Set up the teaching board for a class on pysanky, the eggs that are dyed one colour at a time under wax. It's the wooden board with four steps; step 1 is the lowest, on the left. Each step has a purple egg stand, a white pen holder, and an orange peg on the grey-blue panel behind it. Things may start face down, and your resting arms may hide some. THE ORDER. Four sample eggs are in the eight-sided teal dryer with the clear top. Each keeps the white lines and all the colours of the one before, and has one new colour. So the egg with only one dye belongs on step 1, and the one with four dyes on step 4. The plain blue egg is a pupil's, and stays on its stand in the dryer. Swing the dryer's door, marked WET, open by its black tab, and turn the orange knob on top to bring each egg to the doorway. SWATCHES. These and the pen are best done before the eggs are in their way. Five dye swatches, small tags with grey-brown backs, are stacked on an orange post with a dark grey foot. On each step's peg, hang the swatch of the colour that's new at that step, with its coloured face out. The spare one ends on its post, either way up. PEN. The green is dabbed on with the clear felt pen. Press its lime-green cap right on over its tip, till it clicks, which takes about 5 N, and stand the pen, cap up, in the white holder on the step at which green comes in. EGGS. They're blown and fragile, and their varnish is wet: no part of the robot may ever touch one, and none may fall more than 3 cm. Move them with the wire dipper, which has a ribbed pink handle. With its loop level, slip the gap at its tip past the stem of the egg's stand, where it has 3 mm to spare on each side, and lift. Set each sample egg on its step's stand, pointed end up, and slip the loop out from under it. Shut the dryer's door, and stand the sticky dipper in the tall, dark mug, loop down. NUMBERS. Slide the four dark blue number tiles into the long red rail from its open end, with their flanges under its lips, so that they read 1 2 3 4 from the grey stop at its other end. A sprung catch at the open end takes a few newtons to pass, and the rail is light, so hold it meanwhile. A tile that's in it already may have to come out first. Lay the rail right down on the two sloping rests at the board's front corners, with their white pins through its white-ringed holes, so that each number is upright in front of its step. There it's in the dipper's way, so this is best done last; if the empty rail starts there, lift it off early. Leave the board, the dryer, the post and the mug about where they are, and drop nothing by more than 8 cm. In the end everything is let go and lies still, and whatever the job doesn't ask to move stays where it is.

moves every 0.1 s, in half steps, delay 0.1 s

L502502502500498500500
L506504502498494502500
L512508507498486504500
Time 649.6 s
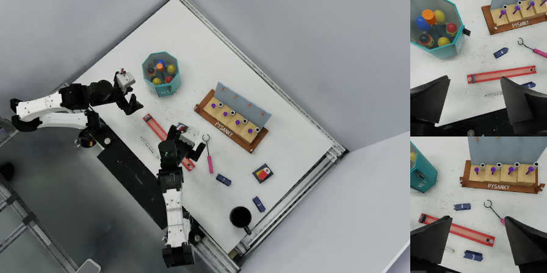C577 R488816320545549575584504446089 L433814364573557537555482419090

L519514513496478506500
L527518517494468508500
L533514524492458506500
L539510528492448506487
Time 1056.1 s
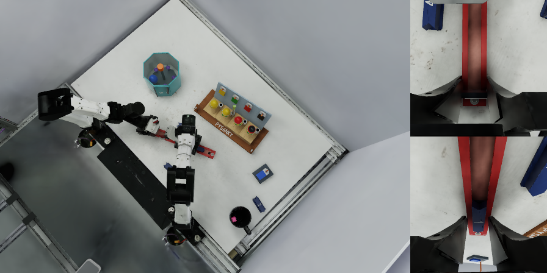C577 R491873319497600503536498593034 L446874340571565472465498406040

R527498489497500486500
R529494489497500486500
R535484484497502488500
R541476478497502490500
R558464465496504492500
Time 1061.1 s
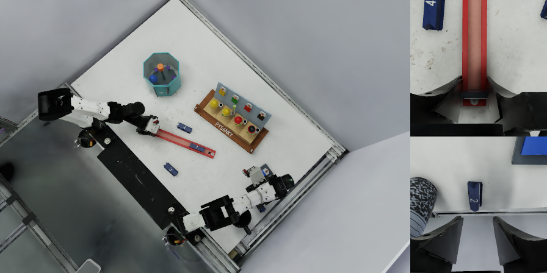C577 R564861256491599496584510553050 L446874340571565472465498406040

R501518478492498506500
R499512484494498504500
R496506492
R496502498
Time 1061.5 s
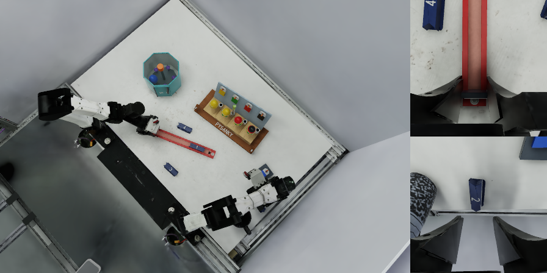C577 R565863253489599493584513553050 L446874340571565472465498406040

R496502500
hold
hold
R496504500
R496508500
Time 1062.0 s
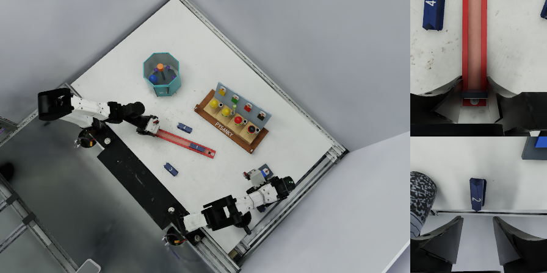C577 R565864253489599492584514553050 L446874340571565472465498406040

R496516500
R500522500
R500528498
R502530498
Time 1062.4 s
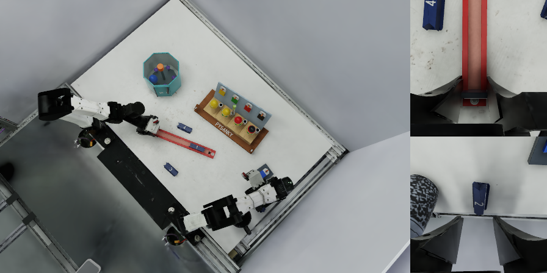C577 R563866252487599492583515553050 L446874340571565472465498406040

R504528498
R508520500
R508518500
R506518500
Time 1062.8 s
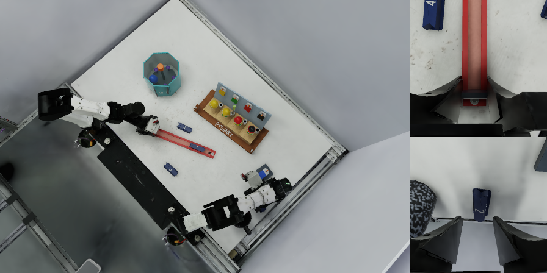C577 R563870252488599492583515553050 L446874340571565472465498406040

R502520498
R502518498
R504516498
R504514500
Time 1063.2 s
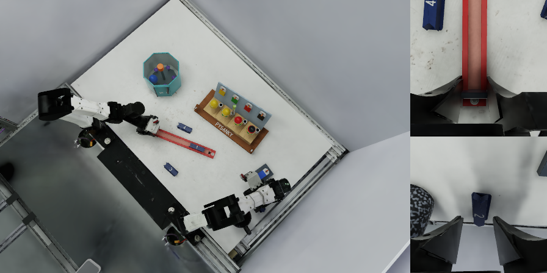C577 R562872252488599492583514553050 L446874340571565472465498406040

R504510500
R504506500
R504504500
R504504500
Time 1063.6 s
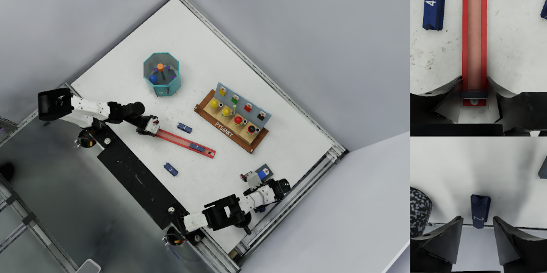C577 R563874252488599492584514553050 L446874340571565472465498406040

hold
hold
hold
hold
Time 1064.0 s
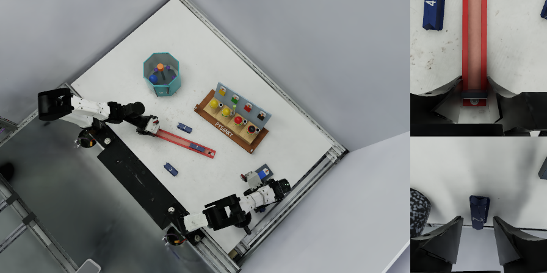C577 R563874252488599492584514553050 L446874340571565472465498406040

hold
R500498500498502500460
R500498500498502500460
R500498500498502500461
R500498502500502500481
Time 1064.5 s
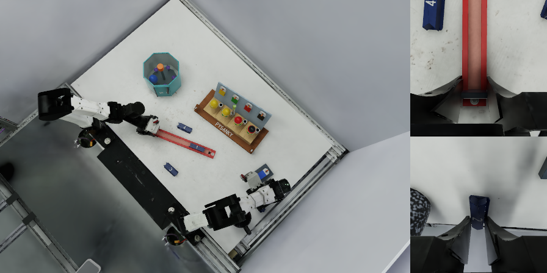C577 R563874252488599492584514553021 L446874340571565472465498406040

R500498500500502500481
R500498500500502500481
hold
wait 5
R502494502
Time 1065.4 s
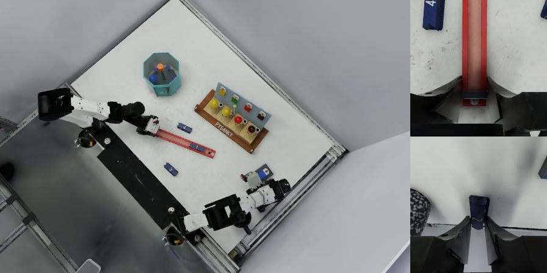C577 R563874252488599492584514553021 L446874340571565472465498406040

R500490502
R498480504
R494472506500496500490
R485462521500492498490
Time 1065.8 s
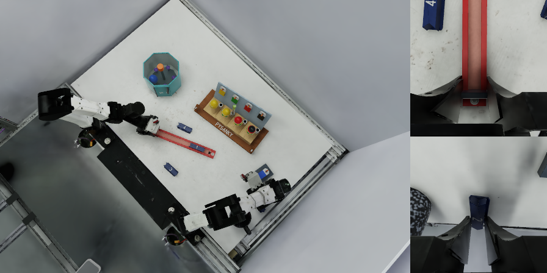C577 R563874252488599492584514552021 L446874340571565472465498406040

R476454535502488496490
R463448554504480494490
R452442572507476490490
R455450560507480490490
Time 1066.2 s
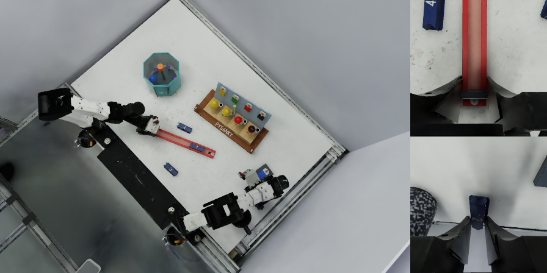C577 R560871256488599491581515556021 L446874340571565472465498406040

R445464559506480494490
R441478559506480496490
R432484569506476496490
R430482580508472494490
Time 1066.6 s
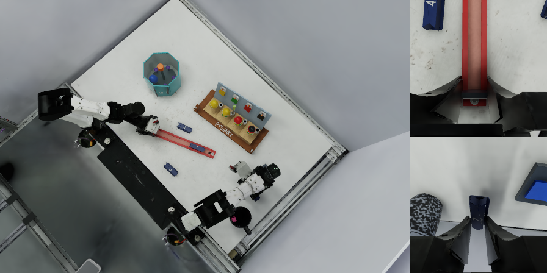C577 R554866265492599491575512565021 L446874340571565472465498406040

R434478583510474493490
R440480583512474493490
R455484562512484495490
R455486562512482495490
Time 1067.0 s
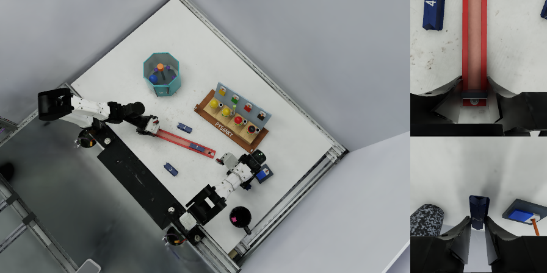C577 R545864277495599491564511576021 L446874340571565472465498406040

R451486564512482495490
R440484577514476493490
R449484565512480495490
R451486564514482495490
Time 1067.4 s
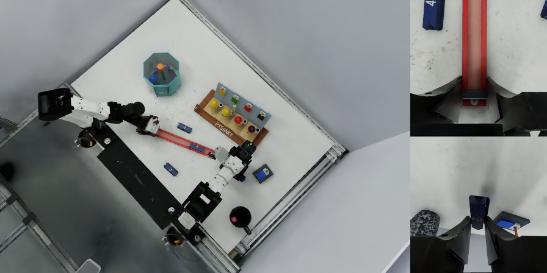C577 R538864286497600492556508582021 L446874340571565472465498406040

R451486564514482495490
R448486571514480493490
R442490579514478493490
R448494573514480495490
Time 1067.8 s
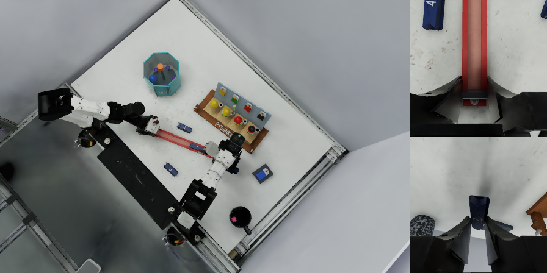C577 R531864294500600493548506588021 L446874340571565472465498406040

R461498566514484495490
R477496549512490495490
R482502543512492497490
R484506541510494497490
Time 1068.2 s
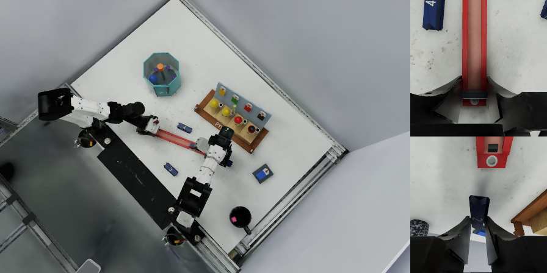C577 R525864301502600495540504591021 L446874340571565472465498406040

R484510541510492497490
R482512539510492497490
R486512533510494497490
R489514527508496498490
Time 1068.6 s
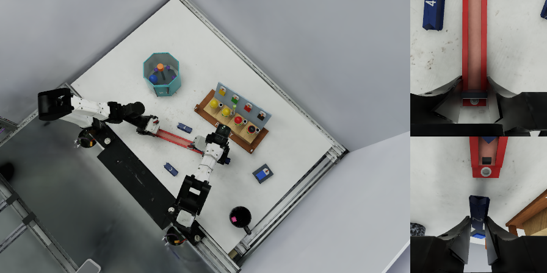C577 R523865304503600497538502592021 L446874340571565472465498406040

R489518521506496498490
R489518517506496500490
R489518515506496500490
R489516511
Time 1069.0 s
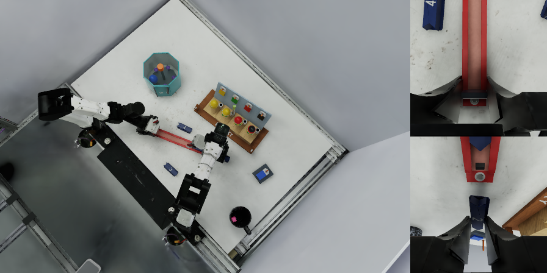C577 R523866306503600498538500593021 L446874340571565472465498406040

R488516507
R486516505
R486514505
R486512505
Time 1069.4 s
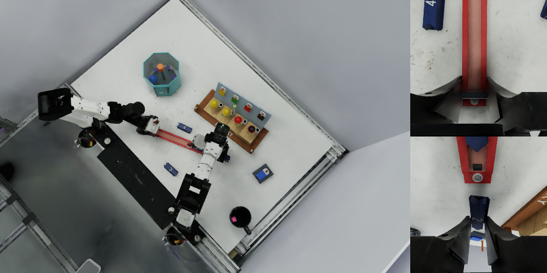C577 R523867307504600499538499593021 L446874340571565472465498406040

R488512505
R488512505
R488510505
R492504506
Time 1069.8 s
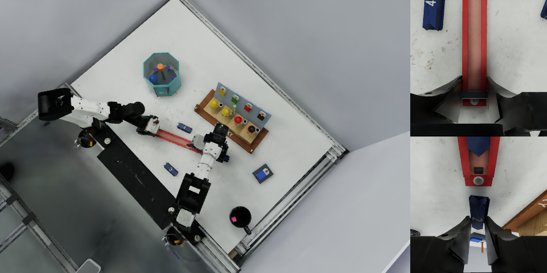C577 R522868307504600499537499593021 L446874340571565472465498406040

R496502504
hold
hold
hold
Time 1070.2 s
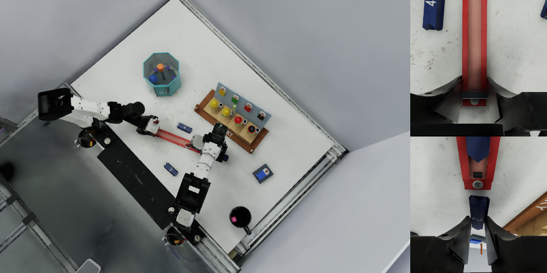C577 R521869308503600500536498593021 L446874340571565472465498406040

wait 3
R500500500
R498504500498500500490
R496512500496500502490
R492518500494500504490
R492520502494502506490
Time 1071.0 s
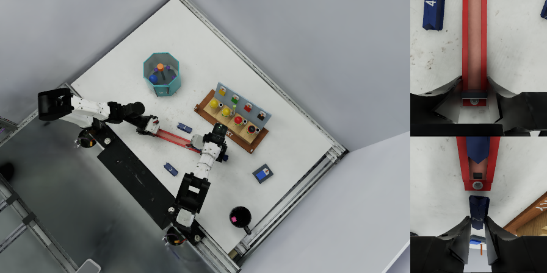C577 R521869308503600500536499593021 L446874340571565472465498406040

R490520501494502506490
R492512504
R496504506
R496500506
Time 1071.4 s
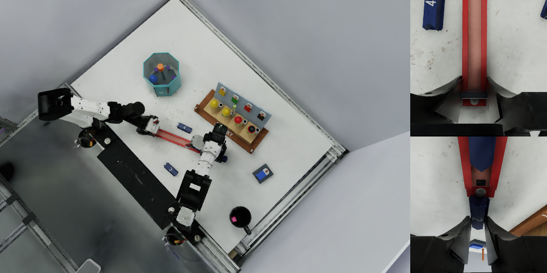C577 R520872307501600498537502593020 L446874340571565472465498406040

R498500506
R498500506
R498500506
R498500506
R500500506
R500500506
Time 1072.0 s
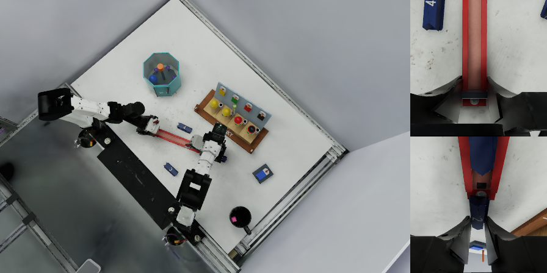C577 R519873307500600497537503593020 L446874340571565472465498406040

R498502506
R494504506
R490504507
R488502507
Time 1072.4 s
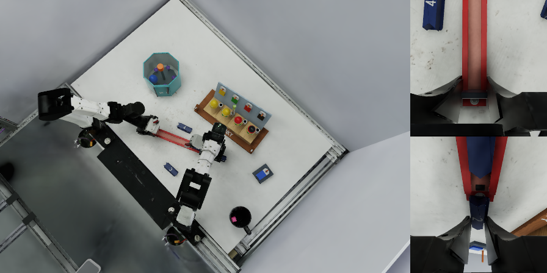C577 R519873308500600497537503593020 L446874340571565472465498406040

R488502509
R490502507
R492502508
R494502506
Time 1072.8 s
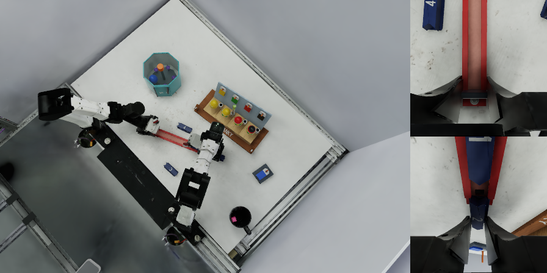C577 R517873308500600497537503593020 L446874340571565472465498406040

R494502506
R494502506
R494502506
R494502506
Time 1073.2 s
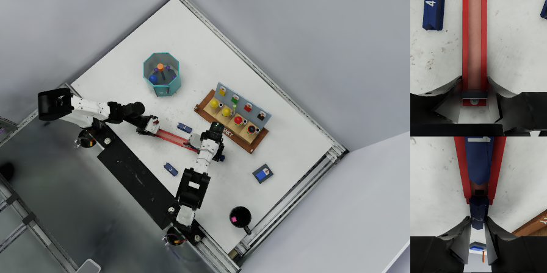C577 R517873308500600497538503592020 L446874340571565472465498406040

R494502506
R494502506
R494502506
R496502506
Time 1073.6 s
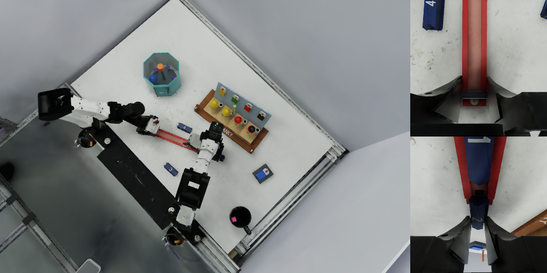C577 R517873308501600496538503593020 L446874340571565472465498406040

R494502506
R494502506
R496502506
R496502506
R496502506
R496502504
R494502506
R492502506
R488500507502498504490
R484500509504498506490
R475498513504498508490
R467496516503498510490
R457496520503500510490
R447494525503500512490
R434494529505498516490
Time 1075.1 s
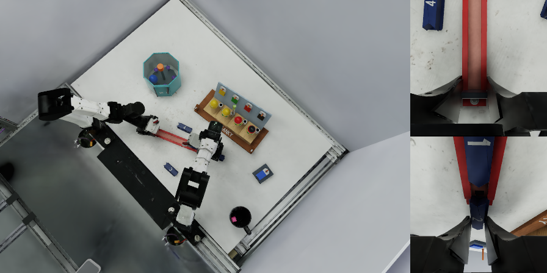C577 R517873309503600495538504592020 L446874340571565472465498406040

R424494534507498518490
R418494536507498518490
R433494527505502514490
R453492518502506508490
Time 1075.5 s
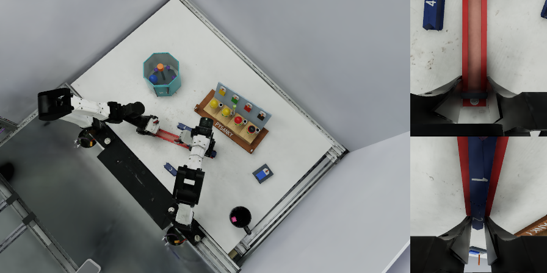C577 R506873314498600497534504594020 L446874340571565472465499406040

R457492514502508504490
R461492514500506502490
R467492510500506500490
R476492509
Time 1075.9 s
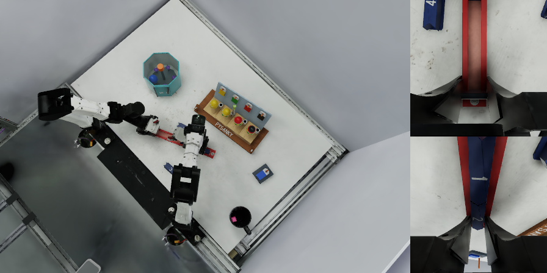C577 R499873317496600497534504594020 L446874340571565473465498406040

R488492503498506498490
R496492500498506498490
R496492500496506498490
R498492498496506496490
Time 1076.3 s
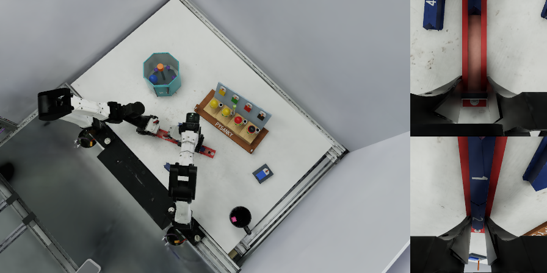C577 R494873319496600498534503594020 L446874340571565473465498406040

R498494500496506496490
R502494496498506494490
R508494494498506494490
R514494493498506494490
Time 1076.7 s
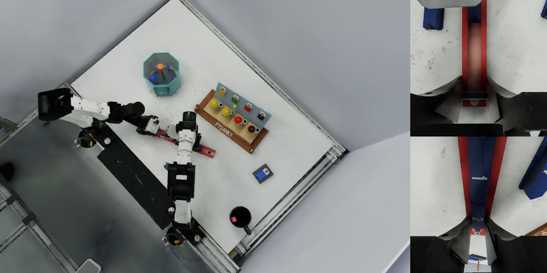C577 R491873320495600498534504594020 L446874340571565473465498406040

R516494493496506494490
R516494491496506494490
R518494491496506494490
R518494491496504494490
